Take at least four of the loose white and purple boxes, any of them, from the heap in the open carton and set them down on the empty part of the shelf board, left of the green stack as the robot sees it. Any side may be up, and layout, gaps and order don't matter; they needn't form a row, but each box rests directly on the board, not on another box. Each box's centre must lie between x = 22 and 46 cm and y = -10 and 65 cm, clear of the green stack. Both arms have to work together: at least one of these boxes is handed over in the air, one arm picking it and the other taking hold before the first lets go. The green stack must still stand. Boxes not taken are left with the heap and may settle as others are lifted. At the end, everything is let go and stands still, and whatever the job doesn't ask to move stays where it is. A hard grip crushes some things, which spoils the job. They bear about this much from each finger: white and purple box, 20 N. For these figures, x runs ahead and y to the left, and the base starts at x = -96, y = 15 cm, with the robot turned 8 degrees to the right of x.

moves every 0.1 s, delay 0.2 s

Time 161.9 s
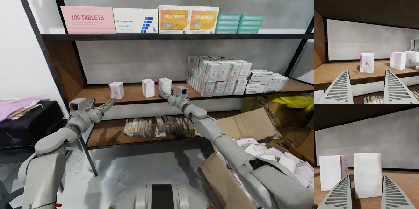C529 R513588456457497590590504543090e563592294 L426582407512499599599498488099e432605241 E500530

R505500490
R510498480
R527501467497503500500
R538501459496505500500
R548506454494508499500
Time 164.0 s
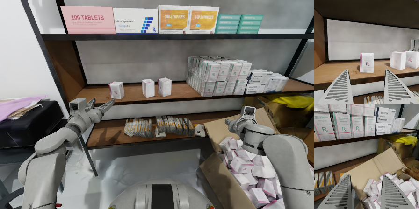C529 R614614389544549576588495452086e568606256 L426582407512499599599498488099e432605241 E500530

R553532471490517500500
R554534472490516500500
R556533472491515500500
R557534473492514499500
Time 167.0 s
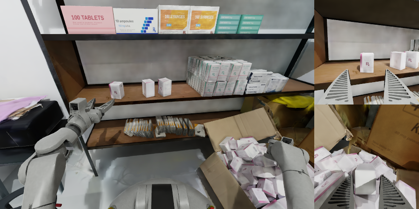C529 R686663368572563530557473422071e578600276 L426582407512499599599498488099e432605241 E500530

R504502504500499499495
R503501503500500499495
R501500502500500500495
R500500502500500500495
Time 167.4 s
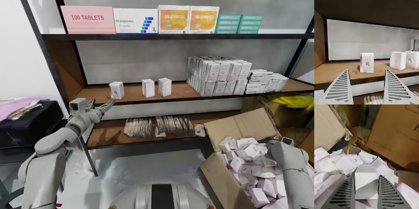C529 R688664369572563530557473422064e579599278 L426582407512499599599498488099e432605241 E500530

R500500502500500499495
R497494500500500499495
R494487498500499499495
R490480495499500500508
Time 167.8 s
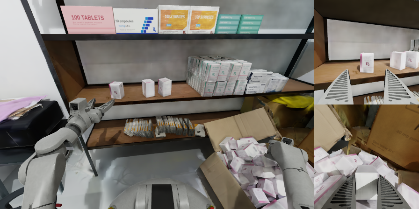C529 R688663370572562531557473422061e579599278 L426582407512499599599498488099e432605241 E500530

R488476492
R485469495
R483466496
R487473499
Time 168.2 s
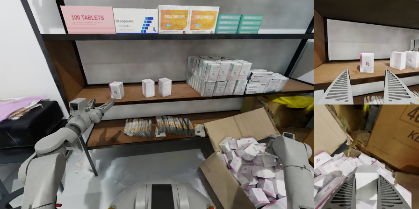C529 R684652369572562530557472422060e577599277 L426582407512499599599498488099e432605241 E500530

R491480502
R496489502
R498496501
hold
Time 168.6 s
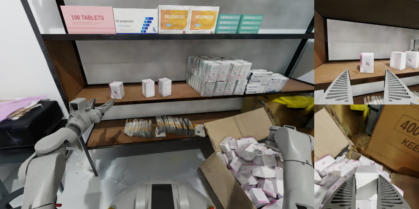C529 R680643369572562530557472423060e575599278 L426582407512499599599498488099e432605241 E500530

hold
hold
hold
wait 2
R494491504501498500500
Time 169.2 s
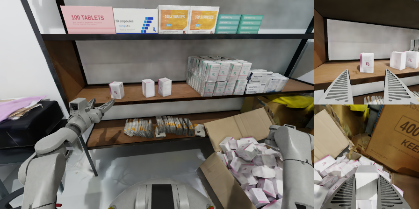C529 R679643369572562530557472422060e574599278 L426582407512499599599498488099e432605241 E500530

R488482507502497500500
R475470512504494500500
R463461515505491500500
R458461515505489500500
R457466513505489501500
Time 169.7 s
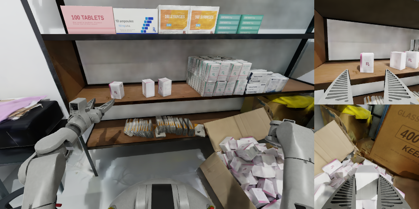C529 R671630374569561539563477425060e573600277 L426582407512499599599498488099e432605241 E500530

R453469513506488501500
R452468511507487500500
R449467509508485499500
R444466509509483499500
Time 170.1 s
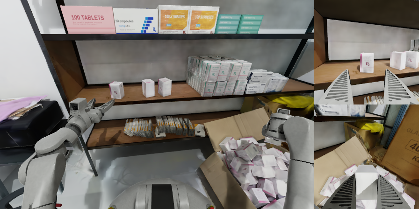C529 R651616380559557557575486435060e573602271 L426582407512499599599498488099e432605241 E500530

R437469510510481500500
R434471511510480500500
R433473511510480501500
R433474512511480501500
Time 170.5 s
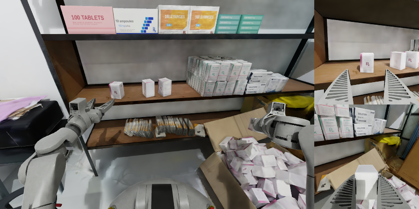C529 R627601384542547578589494455060e577604259 L426582407512499599599498488099e432605241 E500530

R431475512512480501500e531494454
R432477511511480500500e531491457
R432480513510480500500
R432480515511480500500
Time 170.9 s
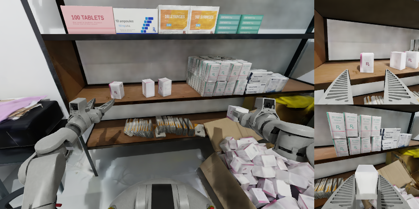C529 R599589389516532593598502482060e584603245 L426582407512499599599498488099e432605241 E500530

R434480519511480500500
R435482521510481501500
R438482529510483501500
R441479537511484500500
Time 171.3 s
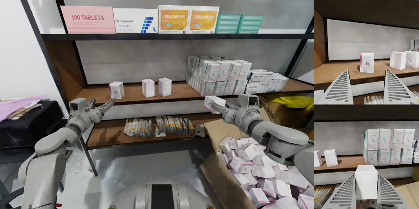C529 R572580397489517598599504511060e590601242 L426582407512499599599498488099e432605241 E500530

R451480548510485500500
R458482556510486500500
R472487563509488500500e489495560
R483490566508490501500e484492563
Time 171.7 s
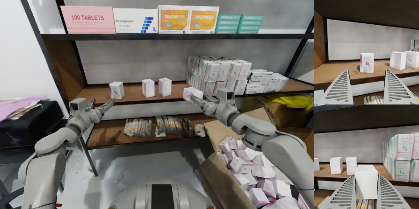C529 R549576414467505594594502533060e590600256 L426582407512499599599498488099e432605241 E500530

R492496566506494501500
R498500565504497500500
R499504554
R499504543
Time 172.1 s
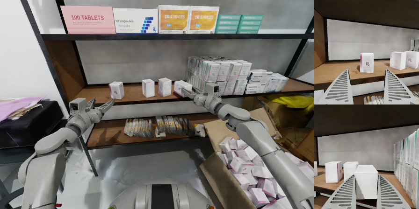C529 R545578440458498591591500542060e584596278 L426582407512499599599498488099e432605241 E500530

R497509528
R496512518
R495514508
R495512503
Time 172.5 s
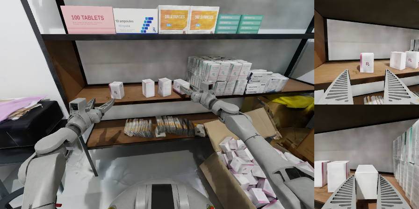C529 R546581453458497591591500542060e579592290 L426582407512499599599498488099e432605241 E500530

R495508500500499499524
R495504499500499499524
R495502498500499499513
R495502498
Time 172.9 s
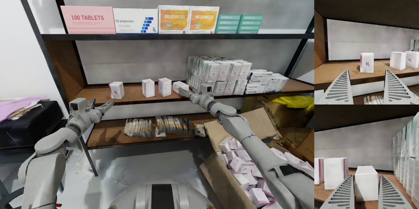C529 R546584455458497591591500542081e577591292 L426582407512499599599498488099e432605241 E500530

R495503499
R496505499
R497504499
R498501499
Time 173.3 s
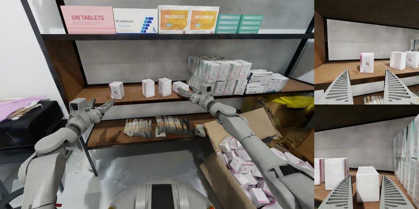C529 R545584454458497591591500542082e577591292 L426582407512499599599498488099e432605241 E500530

hold
R503501490
R508501481
R521502464
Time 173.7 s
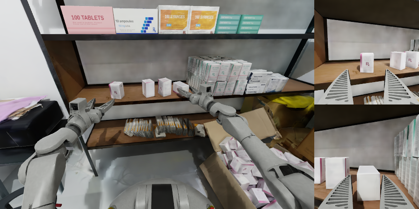C529 R544584453457497590590499543082e579593289 L426582407512499599599498488099e432605241 E500530

R528502451
R528504444
R527504443
R520504457
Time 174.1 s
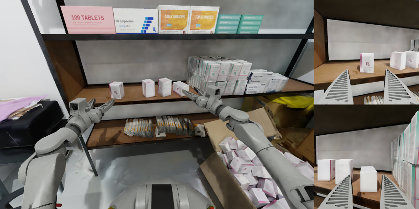C529 R553581436457496590590499543082e587597275 L426582407512499599599498488099e432605241 E500530

R513505470
R509503485
R505504495e497502495
R504501500e496502500
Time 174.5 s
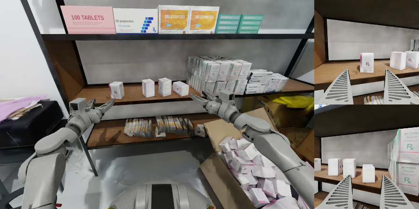C529 R558581422456497590590499544082e593598262 L426582407512499599599498488099e432605241 E500530

R502500500
R503500500
R503500500
R503500500
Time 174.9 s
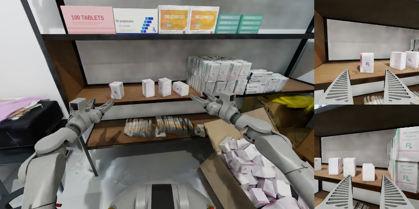C529 R558581422457497590590499543082e593599261 L426582407512499599599498488099e432605241 E500530

hold
hold
hold
hold
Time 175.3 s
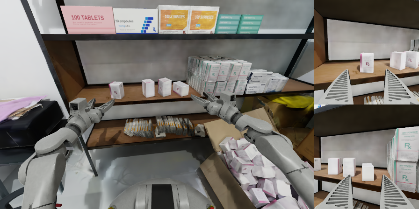C529 R559581422457497590590499543082e593599261 L426582407512499599599498488099e432605241 E500530

hold
hold
hold
hold
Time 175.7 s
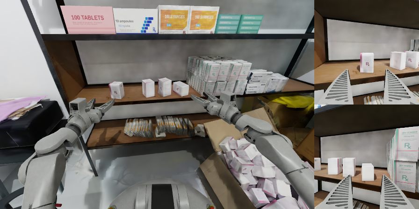C529 R559581422457497590590499543082e593599261 L426582407512499599599498488099e432605241 E500530

hold
hold
hold
hold
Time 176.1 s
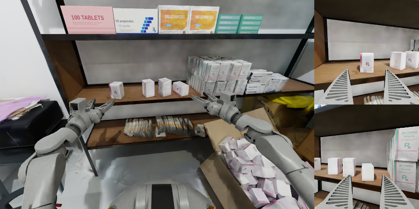C529 R559581422457497590590499543082e593599261 L426582407512499599599498488099e432605241 E500530

hold
hold
hold
hold
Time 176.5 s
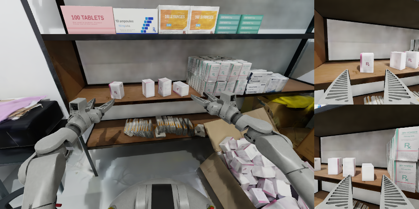C529 R559581422457497590590499543082e593599261 L426582407512499599599498488099e432605241 E500530

done
